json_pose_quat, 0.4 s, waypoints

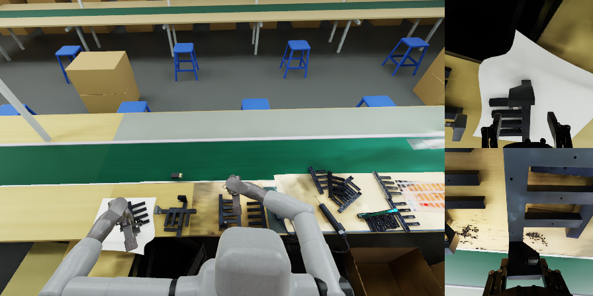R 572 -11 85, 44 -7 -90, 0 100 -8, 46. L 349 525 112, 10 14 -98, -40 91 9, 69. Camera -96 54 1217, 66 0 -75, -1 -100 -2
{"right": {"position": [0.572, -0.011, 0.085], "rotation": [0.225, -0.010, 0.974, -0.039], "gripper": 0.046}, "left": {"position": [0.349, 0.525, 0.112], "rotation": [0.065, -0.202, 0.975, 0.059], "gripper": 0.069}}

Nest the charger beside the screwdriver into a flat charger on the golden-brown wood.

{"right": {"position": [0.570, -0.012, 0.065], "rotation": [0.224, -0.010, 0.973, -0.044], "gripper": 0.027}, "left": {"rotation": [0.066, -0.202, 0.975, 0.059], "gripper": 0.070}}
